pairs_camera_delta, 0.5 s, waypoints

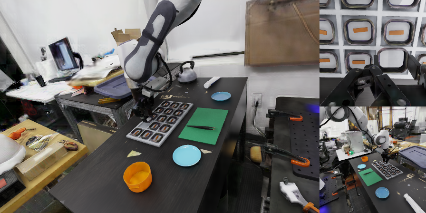R -58 51 793, 21 85 48, -51 51 -69, 48. Camera 450, -22 -86 -47

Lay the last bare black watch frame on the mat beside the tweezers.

position x=+192 y=-28 z=-68 rotation rx=-0.8 ry=-0.3 rz=-0.9 grip=-40
